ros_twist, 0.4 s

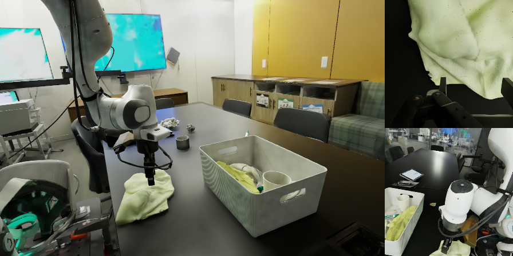R 382 273 106, -1 -1 -100, 27 96 -1, 70. Camera 271 -438 517, 36 88 -30, 92 -39 -6

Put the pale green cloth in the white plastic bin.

twist: {linear: {x: 0.001, y: 0.001, z: -0.001}, angular: {x: 0.00, y: 0.00, z: 0.00}}
gripper: {position: 0.070}
